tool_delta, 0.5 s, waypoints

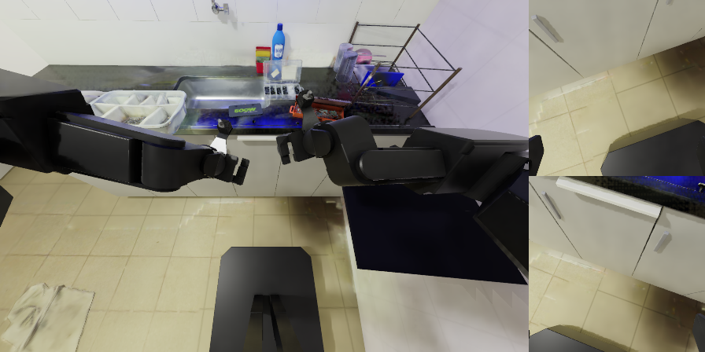R 92 314 282, -23 77 59, 93 0 36, 99. L -102 371 245, 17 86 48, 94 0 -34, 99. Base. Camera 468, 1 87 50, 100 -1 0

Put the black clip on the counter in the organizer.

R500500500500500500500 L500500500499499500500 B525504497
